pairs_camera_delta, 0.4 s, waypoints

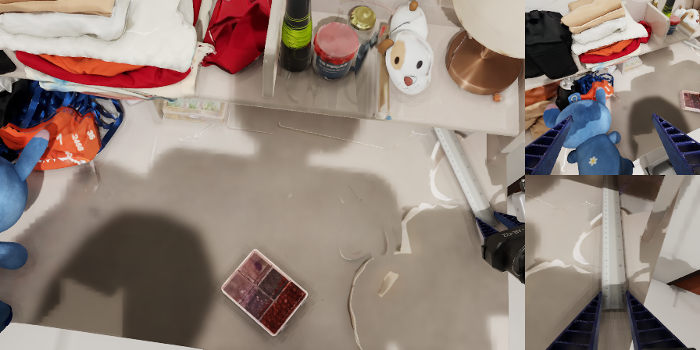R 375 72 892, -22 -41 89, 95 -29 11, 32. L -401 33 559, 40 -48 78, 87 45 -17, 103. Camera 882, 0 -33 -94

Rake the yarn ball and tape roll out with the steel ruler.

R: position x=-19 y=-7 z=+5 rotation rx=+0.0 ry=-0.7 rz=-3.2 grip=-32
